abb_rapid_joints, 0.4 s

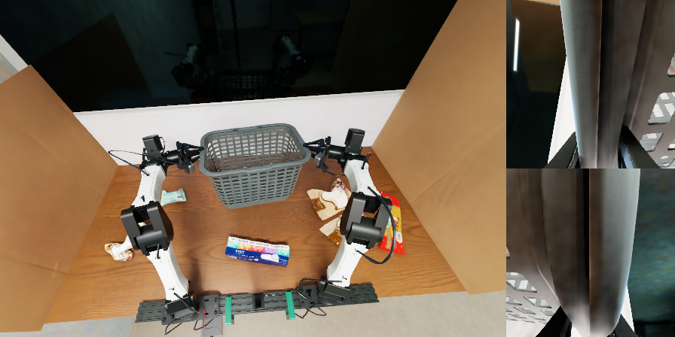R joints -19 113 96 -9 -82 -109, 488 -246 329, 44 90 -6, 13 0 99, 21. L joints 10 123 111 -18 82 112, 518 186 327, 32 -95 -8, -14 3 -99, 22. Camera -63 2 894, 63 -3 -77, -9 -100 -3
T_ROB_R: MoveAbsJ [-19.1,113.3,96.4,-9.4,-82.5,-109.2], vmax, fine, tool0;
T_ROB_R: g_MoveTo 20.7;
T_ROB_L: MoveAbsJ [9.9,122.7,110.6,-17.9,82.2,111.7], vmax, fine, tool0;
T_ROB_L: g_MoveTo 21.9;

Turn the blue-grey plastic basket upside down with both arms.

T_ROB_R: MoveAbsJ [-19.1,112.9,96.2,-10.1,-82.7,-109.4], vmax, fine, tool0;
T_ROB_R: g_MoveTo 0.0;
T_ROB_L: MoveAbsJ [9.8,122.8,110.7,-18.3,82.1,111.7], vmax, fine, tool0;
T_ROB_L: g_MoveTo 0.0;
